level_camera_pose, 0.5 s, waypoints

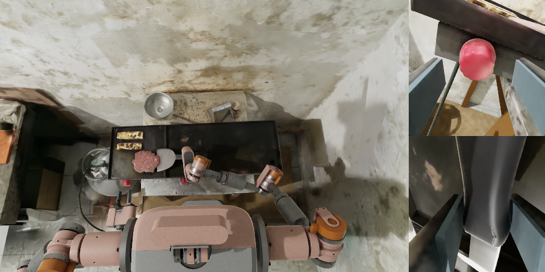R -109 1210 326, -19 83 52, 8 54 -84, 30. L -417 1274 154, -3 17 98, 94 -33 9, 52. Camera 1324, -1 94 34, 100 1 0
R473803332481583552508554416030 L396818289497517598594467509052

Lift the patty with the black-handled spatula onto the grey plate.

R490798334479583551507554416014 L396818289497517598594467509053
